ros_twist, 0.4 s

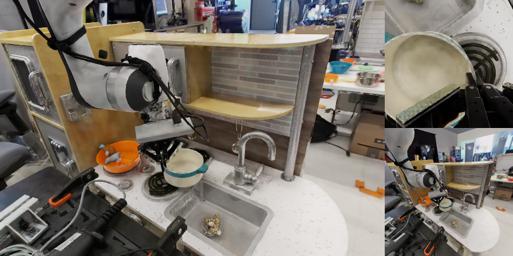R 542 111 86, 0 -1 -100, -82 57 0, 3. Camera 182 -316 502, 67 57 -47, 62 -78 -6

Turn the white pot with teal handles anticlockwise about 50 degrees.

twist: {linear: {x: -0.013, y: 0.001, z: 0.000}, angular: {x: 0.00, y: 0.00, z: 0.16}}
gripper: {position: 0.000}
